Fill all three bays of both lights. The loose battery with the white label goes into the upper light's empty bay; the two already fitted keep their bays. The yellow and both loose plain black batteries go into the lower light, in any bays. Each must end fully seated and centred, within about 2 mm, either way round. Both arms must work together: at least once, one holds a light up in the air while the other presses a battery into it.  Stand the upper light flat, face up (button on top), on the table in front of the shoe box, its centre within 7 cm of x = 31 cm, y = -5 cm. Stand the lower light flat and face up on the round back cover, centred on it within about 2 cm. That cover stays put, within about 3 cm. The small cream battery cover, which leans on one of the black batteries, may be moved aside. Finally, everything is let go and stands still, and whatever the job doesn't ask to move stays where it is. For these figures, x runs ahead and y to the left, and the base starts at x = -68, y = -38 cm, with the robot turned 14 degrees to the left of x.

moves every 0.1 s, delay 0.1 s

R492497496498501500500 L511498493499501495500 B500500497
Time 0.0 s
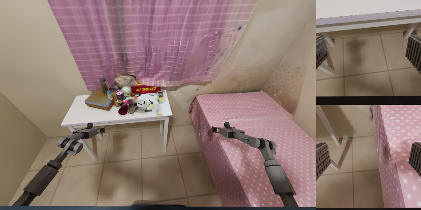C543 R606680384498567574600502502083e610628249 L395682385503567574600499497083e387627249 E500543

R486492494497501499500 L521492488498503490500
R476488490495501500500 L532490479496505485493e473494490
R469485487493501500500e484501508 L539488474495506481493e468493488
R468485487493501500500e489500510 L540487473496506481491
R468483488493501499500 L541489471496505481500
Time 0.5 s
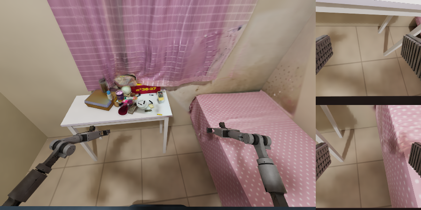C543 R595676377499574567600502499082e601629250 L411679374527569568595471492074e379626245 E500543

R467483487493502499500 L542489470495506480500e477492489
R465482488494502500500e490498517 L542489470495506480500e475491491
R466484488493501500500e501497520 L540491471495506481492
R468484488493500499500 L540490472495506480492
R467484487493501500500 L542489471495506480491
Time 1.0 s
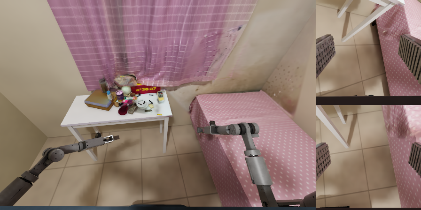C543 R577669369502584555600501495082e593628258 L435674357559558557575435488066e370622238 E500543

R465483488494501501500e490494523 L541490471495506480500
R467484488494502501500e497494527 L541490471495506480495
R469484488493501499500 L541490471494505481495
R468484488493501500500 L542490471494505480493
R467484488494501500500e488490526 L542490472495506480500
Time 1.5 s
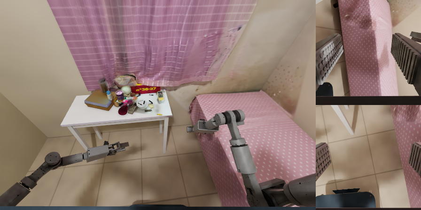C543 R561662361503590544600501491082e585625267 L454669342580538546547412490056e369621235 E500543

R466485487493501500500e492488530 L542490472494505479494
R469484489494501500500 L543489472495505479500
R473486490495501500500 L537491476496505482500
R478488492495501500500e494489523 L530492482497504486500e514504507
R487492496497501500500e507491524 L520494489498502491500e502501508
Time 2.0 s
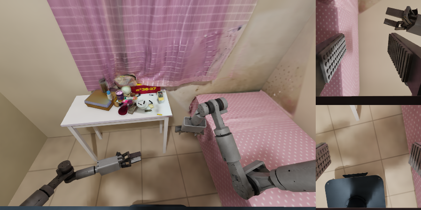C543 R541655353502595531599502488082e574619278 L478664324594506534507400498049e384626233 E500543

R494494500 L511496493499502495500
R499497501 L505498497
R501499501e505498507 L502499501
R503499502e505498507
R504498503
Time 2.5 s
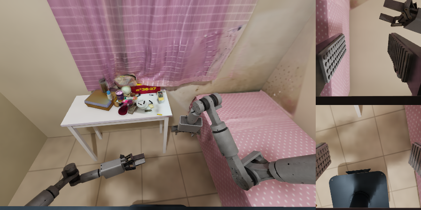C543 R537653351502596529599502488082e576617284 L482663321595500532500400500049e385626235 E500543

R503499501
R503499501
R502499501
hold
hold
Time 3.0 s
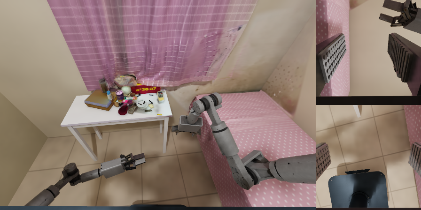C543 R538653351502596529599501488082e576617285 L482663322595500532500400499049e385626236 E500543

hold
B505501502
B510502503
B514503504
B517504504
B518504504
B518505505
B518505505
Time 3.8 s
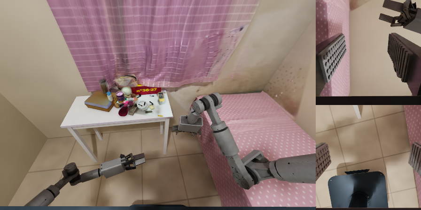C543 R538657357502596529599501488082e577621290 L483666327595500532500400499049e386630241 E500543

B518505505
B518504505
B518504505
B518504505
B518505505
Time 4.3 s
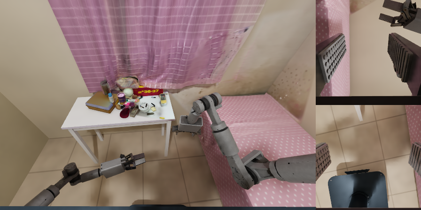C543 R539658356502596529599501489082e578622289 L484668326595500532500400499049e387631238 E500543

B518505505
B518505505
B518505505
B518504505
B518504505
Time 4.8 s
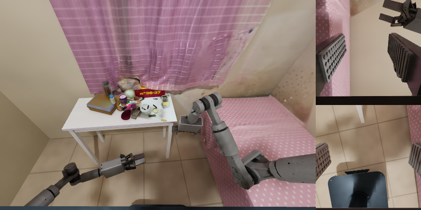C542 R537651357502596529599501488082e576615290 L481660327595500532500400499049e384624241 E500543

B518504505
B518505505
B518505505
B518505505
B518505506
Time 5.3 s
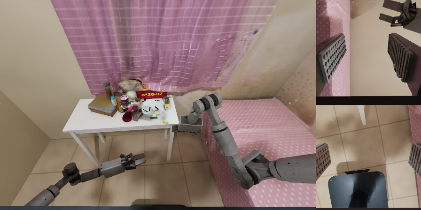C544 R539657354502596529599501487082e577621287 L483666324595500531500400499049e386630238 E500543

B518504505
B518504505
B518504505
B518505505
B518505505
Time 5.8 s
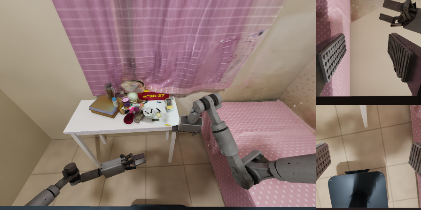C544 R540660356502596529599501488082e578624289 L484670326595500532500400499049e387633239 E500543

B518505505
B518505505
B518504505
B518504505
B518504506
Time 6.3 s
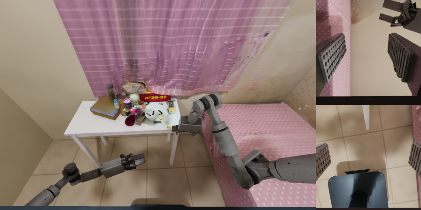C544 R534659359502596529599501487082e572623292 L478668329595500531500400499049e380632243 E500543

B518505506
B518505505
B518505505
B518505505
B518504505
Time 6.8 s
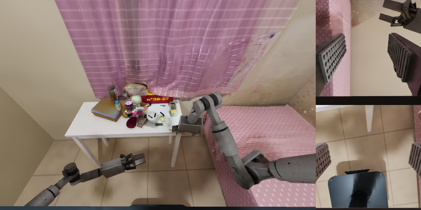C543 R537657356503596529599501487082e575621288 L481667327595500531500400499049e383630241 E500543

B518504505
B518504505
B518505505
B518505505
B518505505
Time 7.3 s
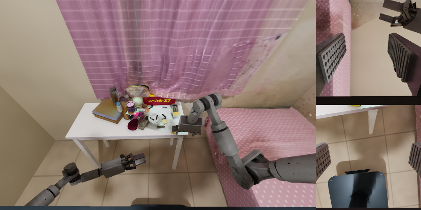C543 R538658355502596529599501488082e577622289 L482668325595500532500400499049e386631238 E500543

B518505505
B518504505
B518504505
B518504505
B518505505
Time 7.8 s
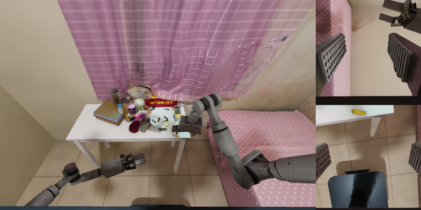C543 R535658355502596529599501488082e573622288 L479667325595500531500400499049e381631239 E500543

B518505505
B518505505
B518504505
B518504506
B518504506
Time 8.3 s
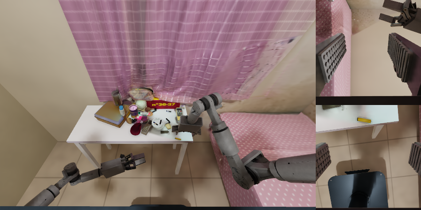C543 R542654353502596529599501488082e580618286 L486664323595500532500400499049e389628236 E500543

B518505505
B518505505
B518505505
B518505505
B518504505
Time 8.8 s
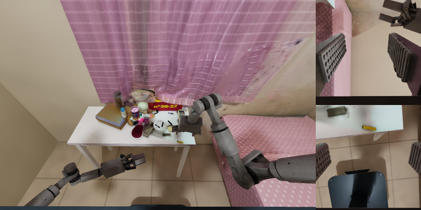C543 R537657356502596529599501489082e576621290 L482667325594500533500400499049e386630237 E500543

B518504505
B518504505
B518505505
B518505505
B518505505
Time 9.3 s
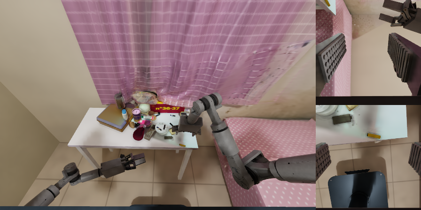C543 R541657357502596529599501488082e580621290 L486666327595500532500400499049e388630241 E500543

B518504505
B519504505
B519504505
B519505506
B518505505
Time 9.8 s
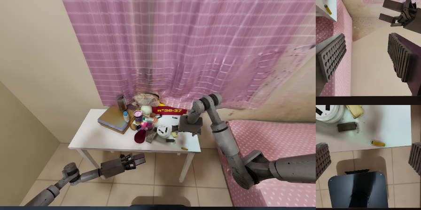C543 R539658356502596529599501488082e578622289 L483668326595500531500400499049e386631240 E500543

B518505505
B518504505
B518504505
B518504505
B518505505
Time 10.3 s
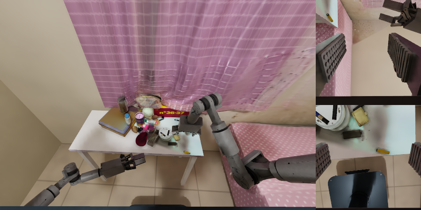C543 R539657357502596529599501488082e577621291 L483667328595500531500400499049e385630242 E500543

B518505505
B518505505
B518504506
B518504505
B518504505
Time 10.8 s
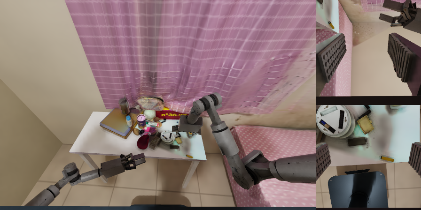C543 R541653355502596529599501488082e580618289 L486663326595500532500400499049e389627239 E500543

B518505505
B518505505
B518505506
B518504506
B518504505
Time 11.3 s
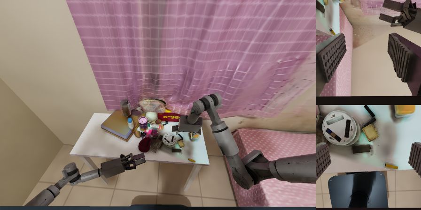C543 R541659353502596529599501488082e579623286 L485668323595500532500400499049e388632236 E500543

B518504505
B518504505
B518505505
B518505505
B518505505
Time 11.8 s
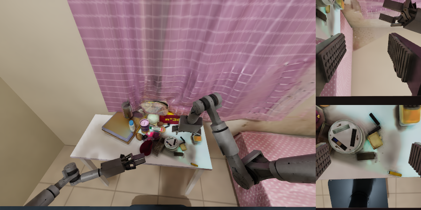C544 R541662349502596529599501487082e580626282 L486671319595500531500400499049e388635233 E500543

B519504505
B519504505
B519504505
B518504505
B518505505
